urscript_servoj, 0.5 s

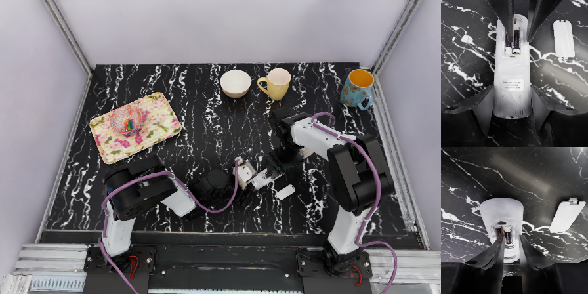R joints 23 104 66 -52 0 82, 273 -152 34, 1 0 -100, -86 -52 -1, 18. L joints -59 115 36 58 0 0, 240 -80 19, 49 -80 -35, -85 -53 0, 46. Camera -160 -26 952, 50 5 -87, 3 -100 -4
servoj([0.3988, 1.8173, 1.1532, -0.9068, 0.0026, 1.4311]) # right
rq_move(202) # right
servoj([-1.0228, 2.0055, 0.6291, 1.0156, -0.0043, -0.0026]) # left
rq_move(118) # left

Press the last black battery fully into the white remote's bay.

servoj([0.4183, 1.7870, 1.1879, -0.9502, 0.0130, 1.4431]) # right
rq_move(203) # right
servoj([-1.0247, 1.9945, 0.6330, 0.9796, -0.0025, -0.0028]) # left
rq_move(167) # left
